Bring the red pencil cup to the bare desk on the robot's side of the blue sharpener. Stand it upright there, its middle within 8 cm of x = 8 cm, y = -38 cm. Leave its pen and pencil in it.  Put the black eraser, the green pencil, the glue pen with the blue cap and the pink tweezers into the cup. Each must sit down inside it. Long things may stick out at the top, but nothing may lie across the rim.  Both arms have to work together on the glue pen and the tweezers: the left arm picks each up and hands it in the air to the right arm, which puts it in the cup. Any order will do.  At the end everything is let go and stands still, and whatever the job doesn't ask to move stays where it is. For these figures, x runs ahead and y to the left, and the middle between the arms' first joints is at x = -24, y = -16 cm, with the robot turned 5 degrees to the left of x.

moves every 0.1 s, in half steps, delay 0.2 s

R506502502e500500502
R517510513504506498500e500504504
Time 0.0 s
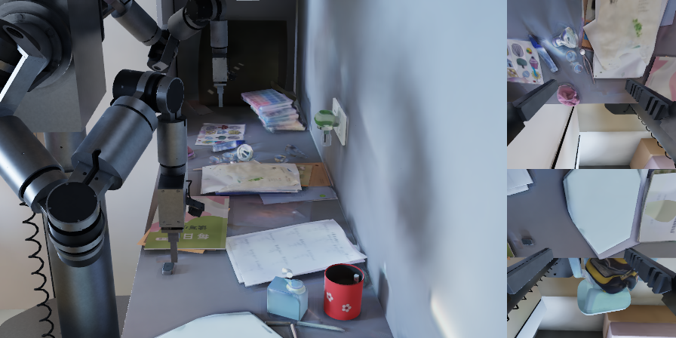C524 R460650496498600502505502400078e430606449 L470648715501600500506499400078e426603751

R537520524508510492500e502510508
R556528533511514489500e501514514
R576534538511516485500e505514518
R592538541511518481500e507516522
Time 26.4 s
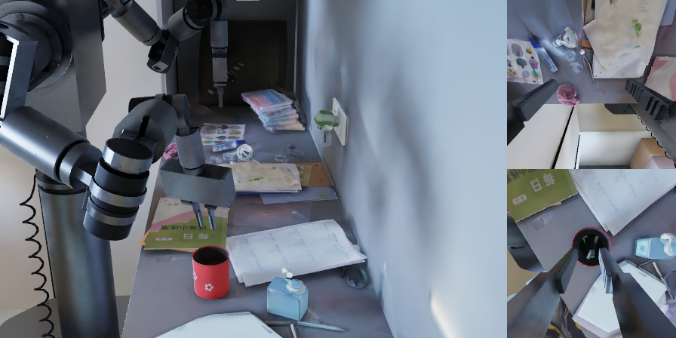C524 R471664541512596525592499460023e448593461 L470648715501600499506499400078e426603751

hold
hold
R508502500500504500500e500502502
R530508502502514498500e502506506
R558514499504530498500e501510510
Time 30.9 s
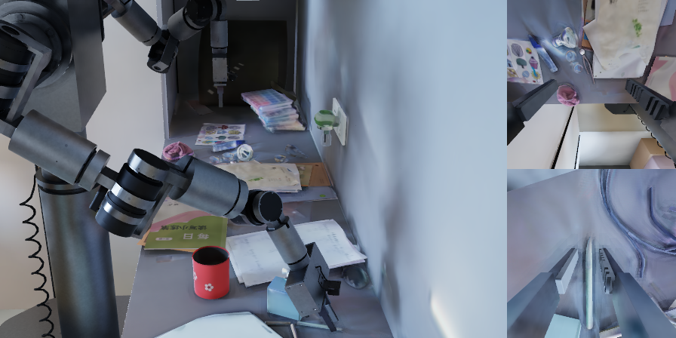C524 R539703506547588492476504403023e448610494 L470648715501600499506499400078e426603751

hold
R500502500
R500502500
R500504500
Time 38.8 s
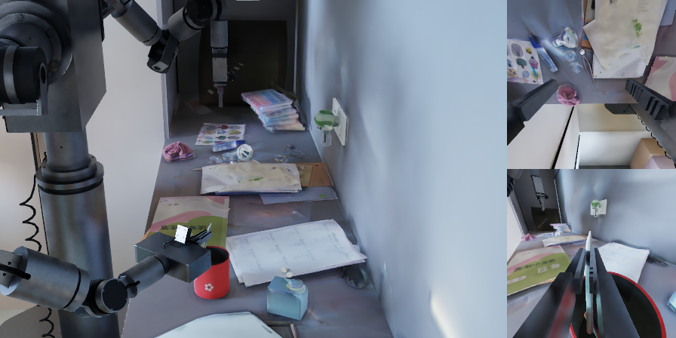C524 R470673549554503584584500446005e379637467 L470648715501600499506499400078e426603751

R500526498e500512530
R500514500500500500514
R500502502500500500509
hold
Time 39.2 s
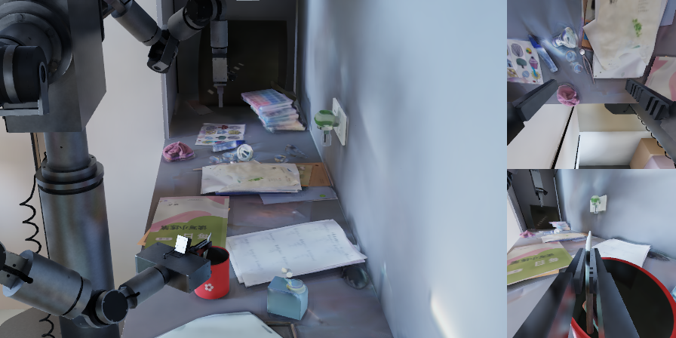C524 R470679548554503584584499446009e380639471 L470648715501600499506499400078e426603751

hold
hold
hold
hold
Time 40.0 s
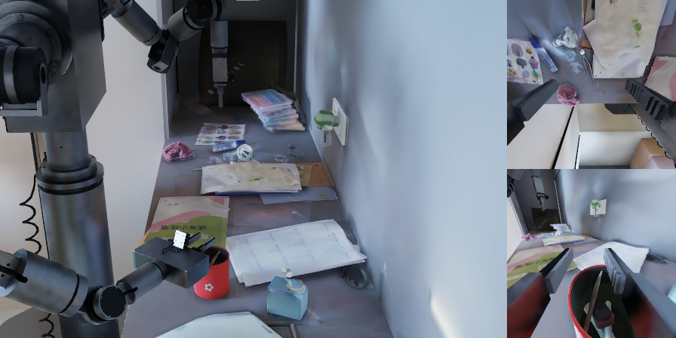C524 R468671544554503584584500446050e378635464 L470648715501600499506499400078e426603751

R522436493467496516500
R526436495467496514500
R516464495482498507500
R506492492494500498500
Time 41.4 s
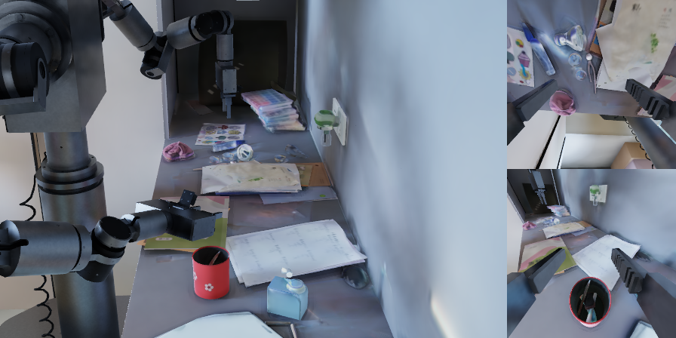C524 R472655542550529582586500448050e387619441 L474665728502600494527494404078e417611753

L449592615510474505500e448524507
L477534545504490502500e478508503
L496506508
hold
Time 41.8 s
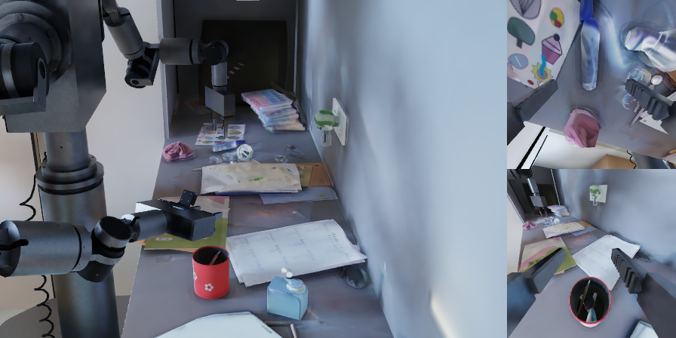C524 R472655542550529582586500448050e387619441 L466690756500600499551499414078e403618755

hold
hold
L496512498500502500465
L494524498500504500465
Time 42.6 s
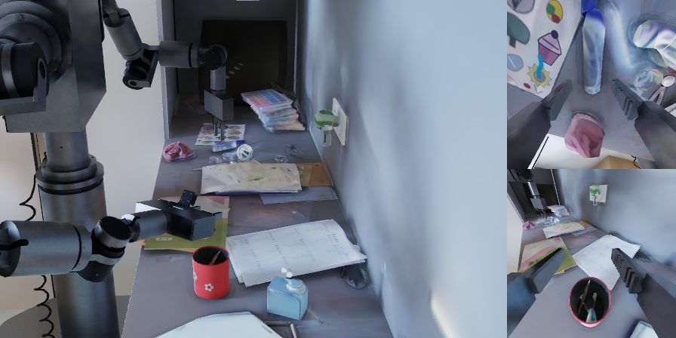C524 R472655542550529582586500448050e387619441 L466694756500600499549499413045e402620754

L498526498
L498528498500502500500
L498528498
L498524500
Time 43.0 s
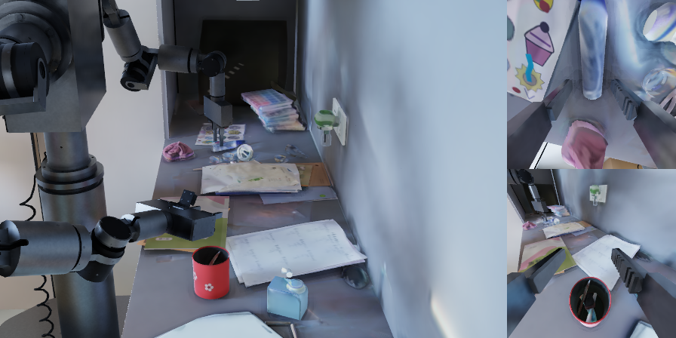C524 R472655542550529582586500448050e387619441 L465699755500600500547500412044e401621753

L498514500
L500510500
L500506500
L500504500
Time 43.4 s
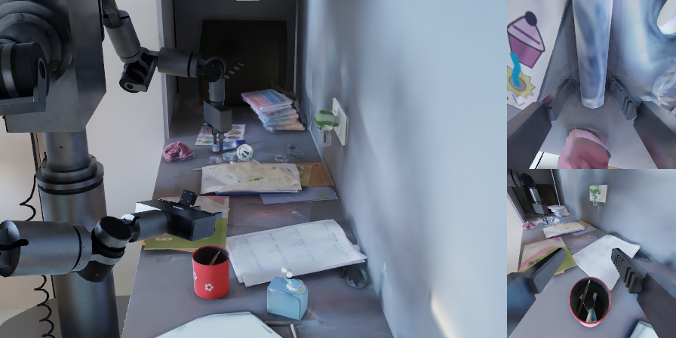C524 R472655542550529582586500448050e387619441 L465703755500600500547500412044e401622752

L500502500500500500460
L500500500500500500460
L500500500500500500476
L500500500500500500477
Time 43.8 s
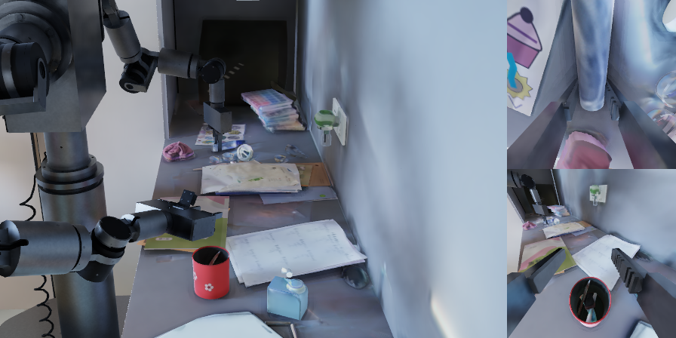C524 R472655542550529582586500448050e387619441 L464704755500600500547500412025e401622752

L500500500500500500477
L498464494
L499430488
L498426470
L497434450
L493438444
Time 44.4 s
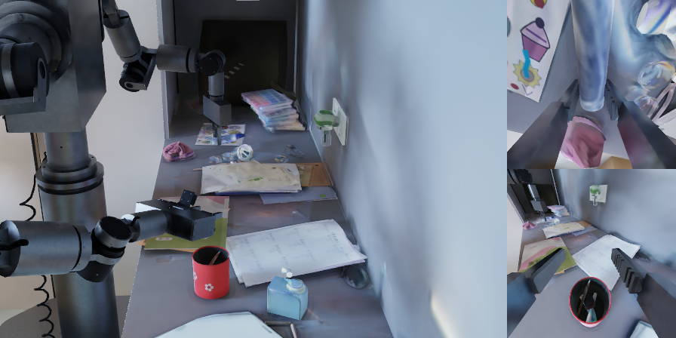C524 R472655542550529582586500448050e387619441 L464695753501600500547500411025e400621753

L493438444
L498466470
L500492492
hold
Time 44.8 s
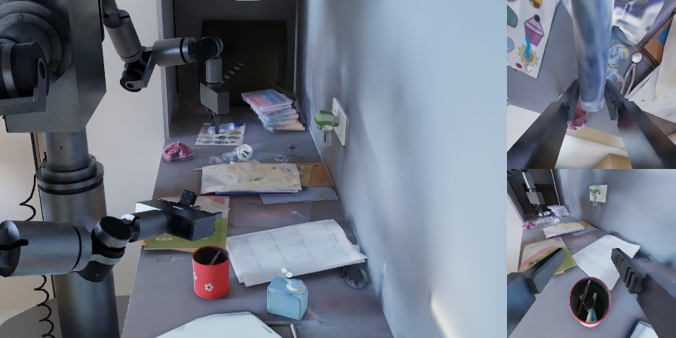C524 R472655542550529582586500448050e387619441 L463682742501600500547500412025e401622752

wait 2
L506506470494508498490e504504492
L522520387478528495490e516518471
L534526282461552490490e531534442
L530508191445570481490e541542414
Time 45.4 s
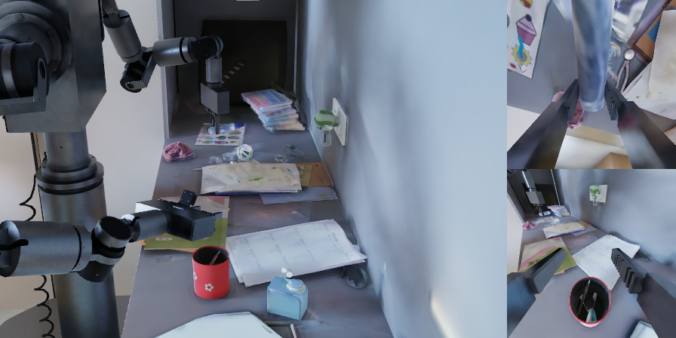C524 R472655542550529582586500448050e387619441 L464683735501600496541496409025e403623750

L506472140435578474490e542542398
L496470281459546484490e526522435
L474444288461544484490e526516433
L445396194439566473490e538518398
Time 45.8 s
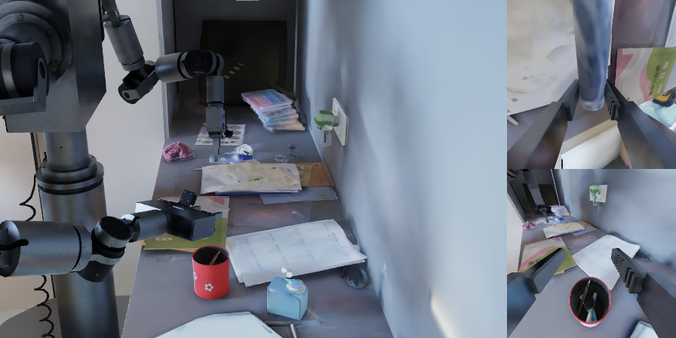C524 R472655542550529582586500448050e387619441 L468683675503590457493458410025e410630733

L457422301459542482490e522510431
L451418345467532484490e517504441
L432394324459540480490e522502431
L443414373469530484490e515500447
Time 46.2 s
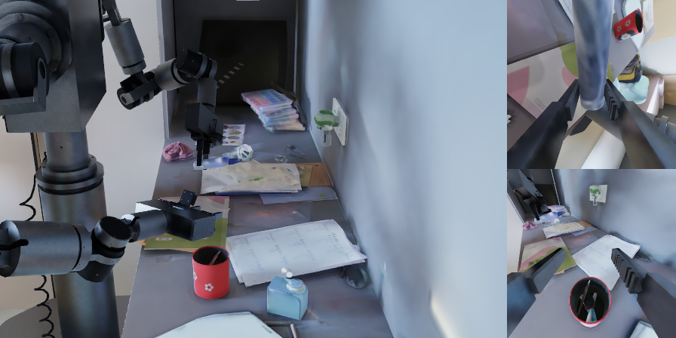C524 R472655542550529582586500448050e387619441 L459666628496572431457436436024e416633718

L479468455488510495490e505500480
L496494492
hold
hold
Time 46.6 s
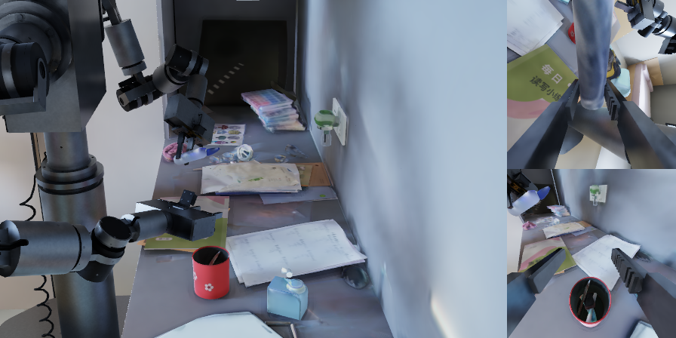C524 R472655542550529582586500448050e387619441 L451653608489560421443431456024e418633710

hold
R504496506502500502500e508500500
R511488523510502509500e520506505
R520474543519504517500e533514516
R524464563527506524500e549518523
R527456584532504530500e566518532
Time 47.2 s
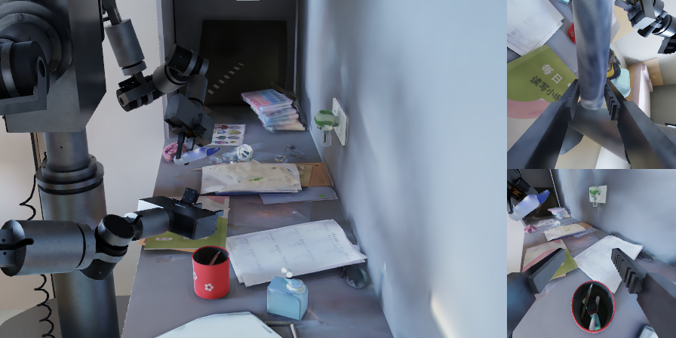C524 R474654546549528583585507448050e390620443 L451653608489560421443431456024e418633710

R524452598536502540500e580516539
R518452607532498544500e590510545
R507456617529494550500e601500550
R493462618523492553500e603490554
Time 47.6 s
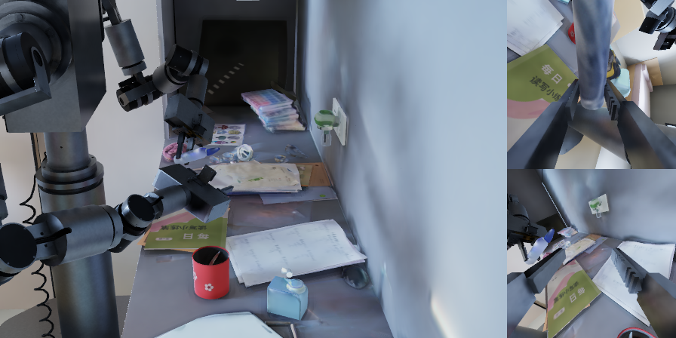C524 R479645564545520587577540451050e405623450 L451653608489560421443431456024e418633710

R480474613515490555500e603478556
R470488608507488552500e603466558
R463502594497488550500e597456558
R458516576489488545500e585450555
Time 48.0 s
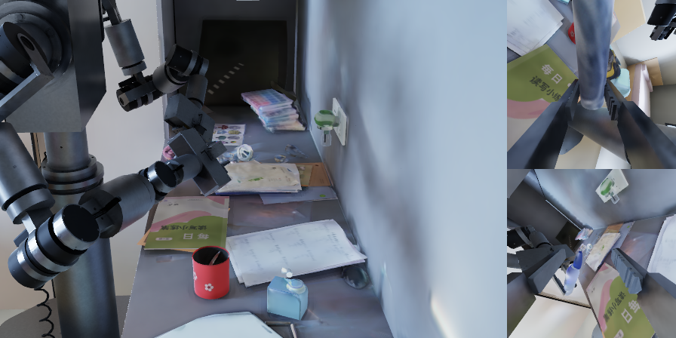C524 R476638589530522593555576464050e426620461 L451653608489560421443431456024e418633710

R459526556486492543500e573448550
R464530538482496535500e560450543
R471528522483498525500e544456535
R479524513485498519500e533466526
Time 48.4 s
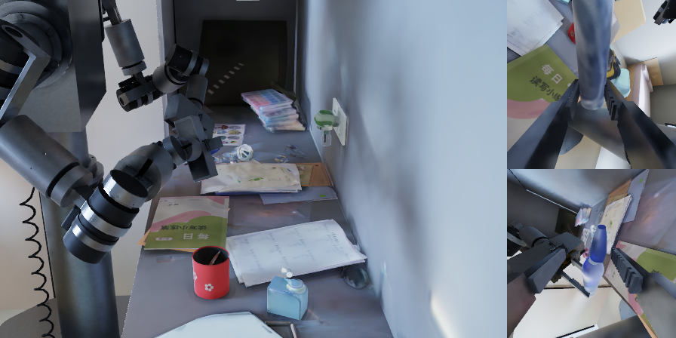C524 R467643603514537592529587460050e443610472 L451653608489560421443431456024e418633710

R490514505489500511500e519480515
R496506502496500506500e508492506
hold
hold
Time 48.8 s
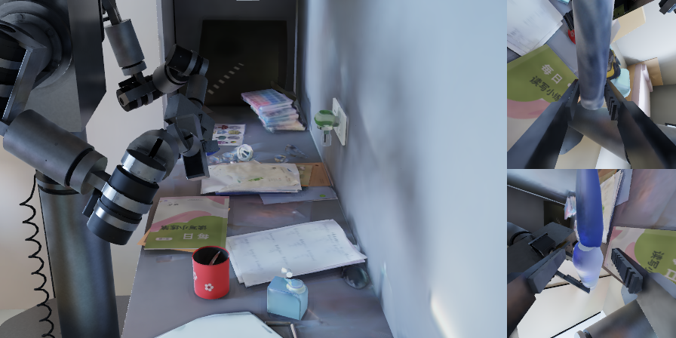C524 R464647606509547588518586452050e449604477 L451653608489560421443431456024e418633710

hold
hold
R500500500500500500460
R500500500500500500460
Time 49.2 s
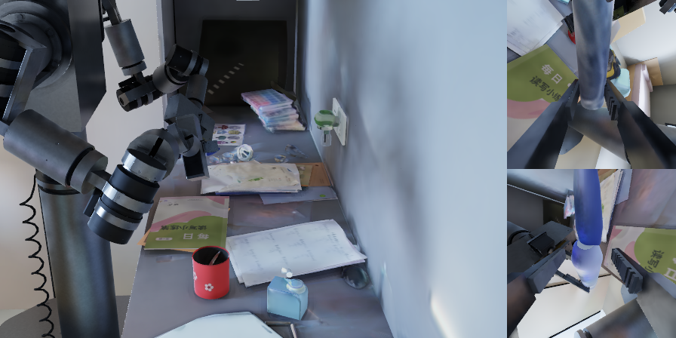C524 R463647606508547588518586452050e450603477 L451653608489560421443431456024e418633710

R500500500500500500470
R500500500500500500474
R500500500500500500475
R500500500500500500475
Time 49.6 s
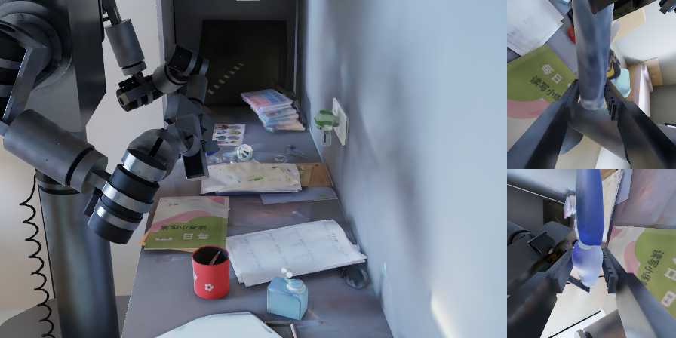C524 R463647606508547588518586452026e450603477 L451653608489560421443431456024e418633710

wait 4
L500500500500500500529
L500500500500500498529
L500500500500500498518
hold
hold
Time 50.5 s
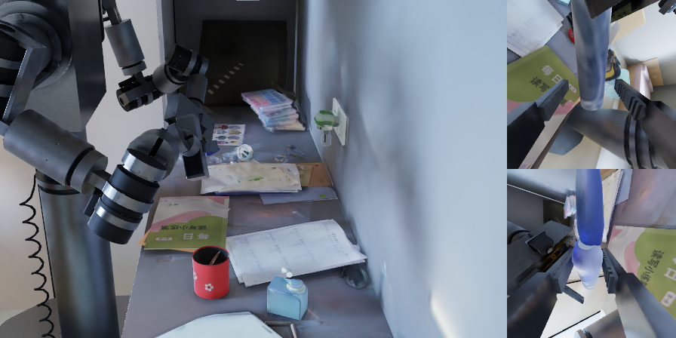C524 R463647606508547588518586452026e449604477 L451653608490560421442431456053e418633710

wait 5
R502498496502500496490e492510494
R511496487505500486490e479522481
R524496469507500476490e464534464
R533498450508502464490e447542449
R540506428504504456490e429548438
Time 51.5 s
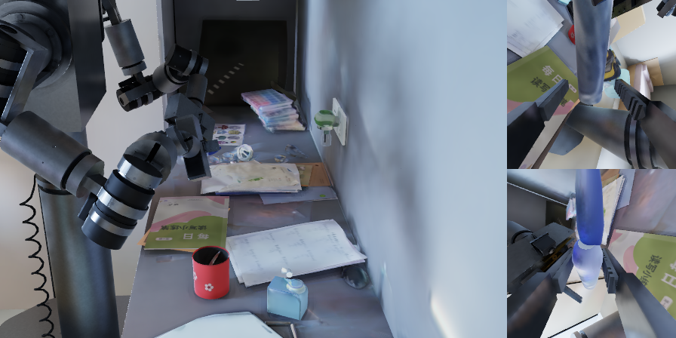C524 R465646604511544589525585455026e446607474 L451653608490560421442432456053e418633710

R541514408497504446490e414546429
R538524388489506441490e402538424
R529532375480504437490e396524424
R518538367472502436490e394510426
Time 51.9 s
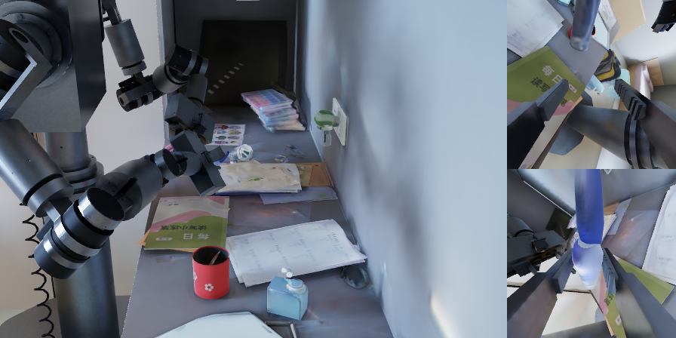C524 R474647588528536589554571454026e431616461 L451653608490560421442432456053e418633710

R504542362463500440490e394496430
R493542369459496444490e403484436
R485536383459492452490e417476447
R481530405462490460490e436472458
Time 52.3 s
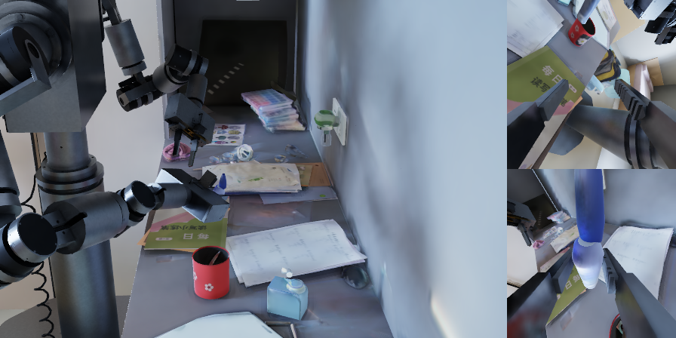C524 R477655559546537581578526443026e409618446 L451653608490560421442432456053e418633710

R484520431472492472490e454476471
R488512463483494485490e475486485
R495506486494498496490e490494493
hold
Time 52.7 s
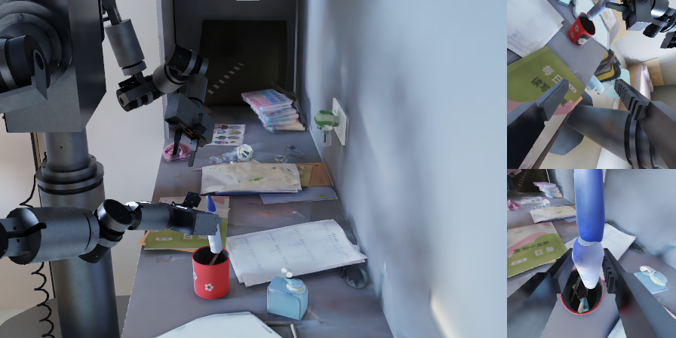C524 R474660541552543573584490446026e396613438 L451653608490560421442432456053e418633710

hold
hold
hold
R502512498500500500507
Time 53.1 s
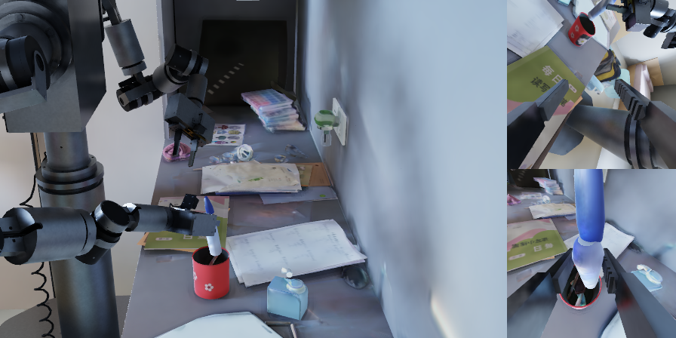C524 R474661540552544573584488447026e395613438 L451653608490560421442432456053e418633710

R502524498
R500526500
R502528500500500500507
R502528500
R502528500
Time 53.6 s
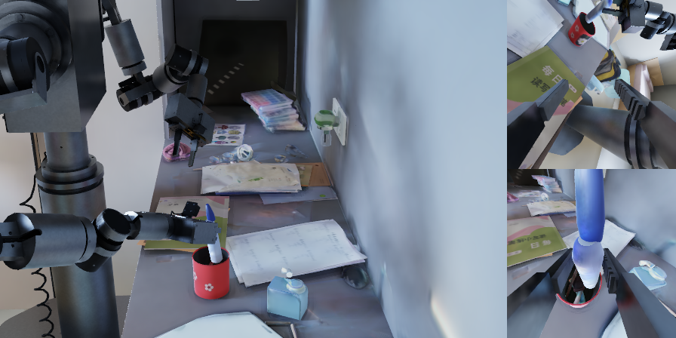C524 R474665540552544573584488447027e394615439 L451653608490560421442432456053e418633710

R502520500
R502520502
R502526500
R500528500
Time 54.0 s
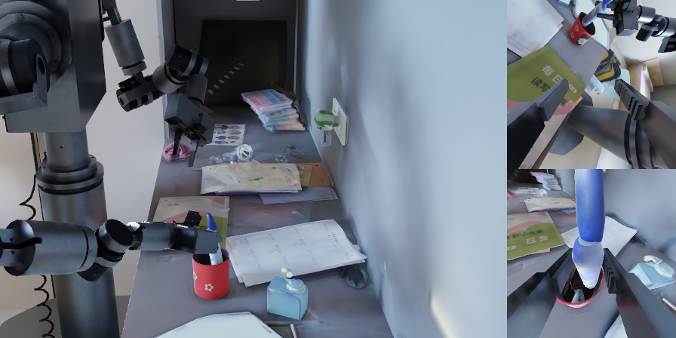C524 R475671539553544573584488447027e392619442 L451653608490560421442432456053e418633710

R500528502
R502526502
R502526500
R502522500
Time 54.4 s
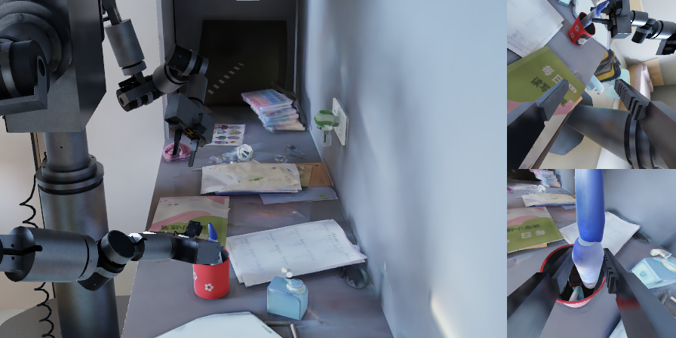C524 R475677540553544573584488447027e390622445 L451653608490560421442432456053e418633710

R500510502500500500514
R500502500500500500513
hold
hold
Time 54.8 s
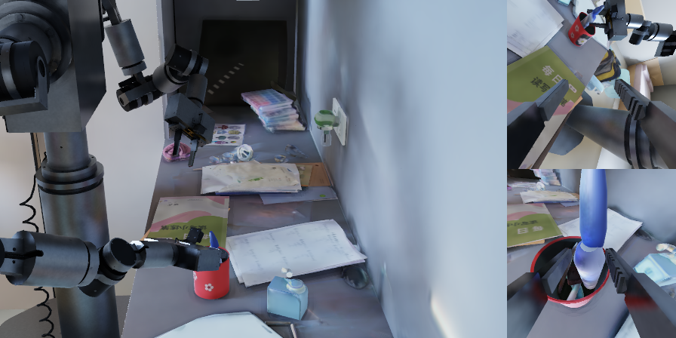C524 R476680540553544573584488447039e390624447 L451653608490560421442432456053e418633710

hold
hold
R485472479
R470442460
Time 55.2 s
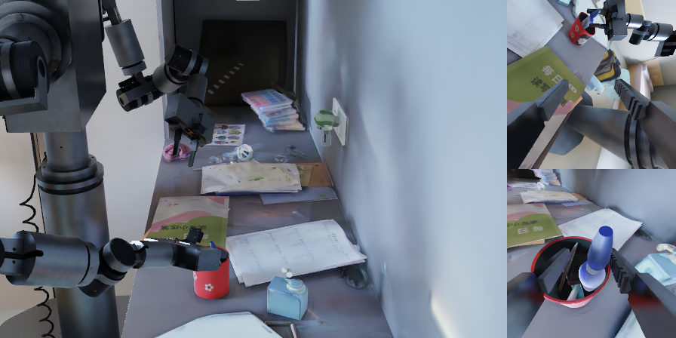C524 R475680540553544573584488447040e390623446 L451653608490560421442432456053e418633710

R479430481502496506510
R493424514503492514510
R506420528503490514500
R512420533503488514500
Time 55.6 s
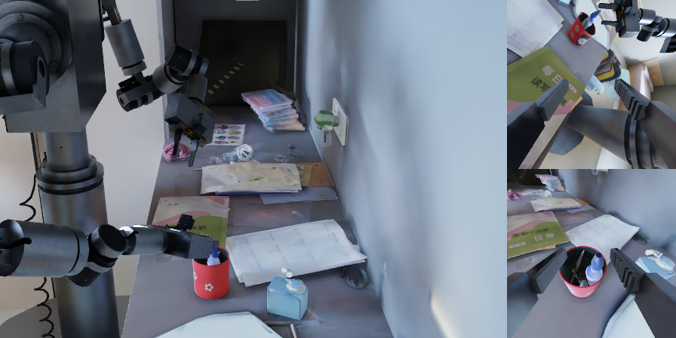C524 R471666538547545576586494450050e393612438 L451653608490560421442432456053e418633710

R509454517502494506500
R508486498
hold
hold
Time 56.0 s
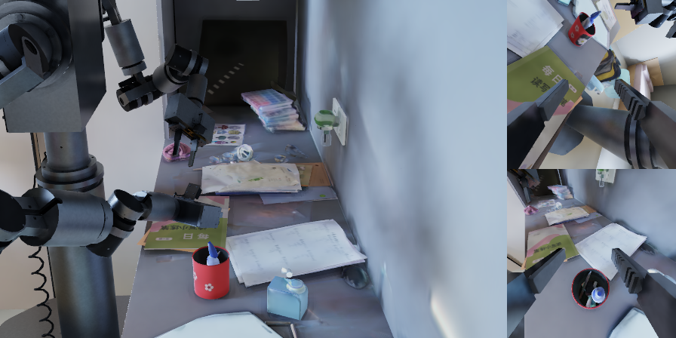C524 R472656542541546579589500454050e406602433 L451653608490560421442432456053e418633710

hold
L524534537512490507500e501498514
L578618647545462521500e497494550
L618690791580428537500e489486590
L572620706553452523500e492490562
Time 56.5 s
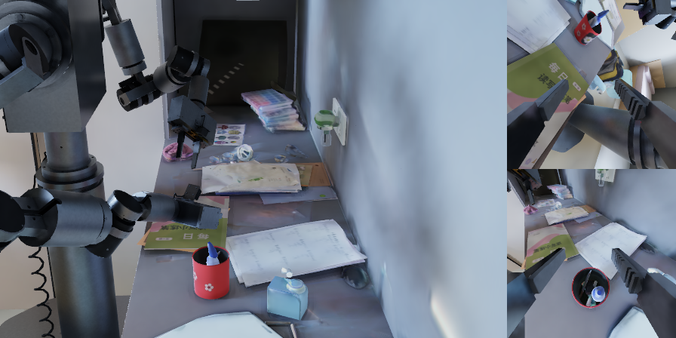C524 R472656542541546579589500453050e406602433 L455660616493566425449433446053e418633713

L551600759557440525500e488482571
L535572700545452521500e491486554
L515556763555442521500e486478563
L499546836567418526500e479470579
